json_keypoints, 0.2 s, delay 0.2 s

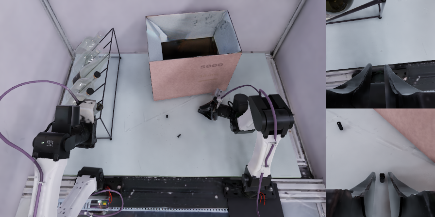R 360 -136 34, 42 89 -18, 91 -42 -1, 20. L 131 295 206, 56 -6 -83, -12 -99 0, 19. Camera -183 9 954, 51 3 -86, 2 -100 -3
{"right": {"points": [309.9, -242.9, 55.1, 341.9, -127.4, 34.1, 377.7, -144.2, 33.7]}, "left": {"points": [64.0, 302.4, 305.7, 128.7, 275.0, 206.3, 133.3, 314.1, 206.4]}}

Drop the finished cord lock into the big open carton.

{"right": {"points": [312.1, -242.2, 54.9, 343.0, -126.4, 33.7, 379.6, -143.3, 33.7]}, "left": {"points": [63.7, 302.4, 305.7, 128.4, 274.7, 206.4, 133.1, 314.5, 206.5]}}
